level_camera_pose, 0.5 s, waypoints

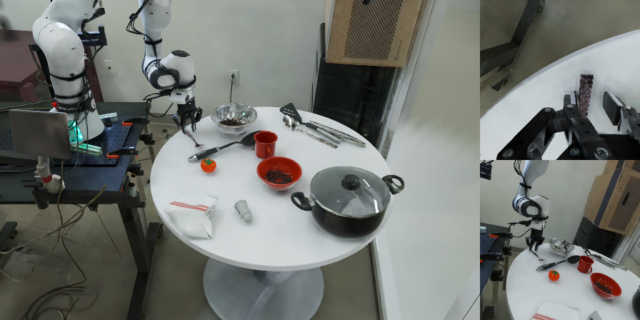R -216 907 1359, 2 100 -4, 87 0 50, 32. Camera 924, 0 62 79, 100 0 0
R446727590502600496587500550032

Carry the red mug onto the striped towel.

R446726590502600496587500550034
